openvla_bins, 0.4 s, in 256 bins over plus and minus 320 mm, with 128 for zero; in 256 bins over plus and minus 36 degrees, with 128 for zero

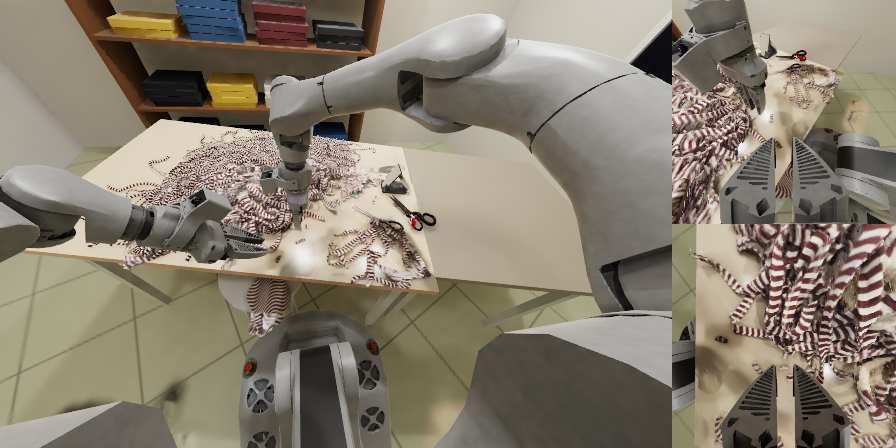R -128 -2 707, -9 63 77, -2 -78 63, 29. L -196 58 534, 47 24 85, 54 68 -50, 29. Base. Head -10 51. Camera 592, 9 -63 -77

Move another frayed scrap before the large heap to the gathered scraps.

128 130 129 129 117 115 66 128 128 128 128 128 128 64 128 128 128 128 128
